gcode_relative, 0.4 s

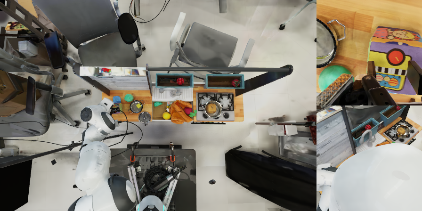R 589 294 232, 12 -11 -99, -24 96 -14, 42. Camera 528 -16 1308, 10 0 -99, 4 -100 0

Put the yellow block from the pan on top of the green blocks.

G91 G1 X13.5 Y-35.0 Z-7.5 A2.4 B1.0 C-15.2 S42.4
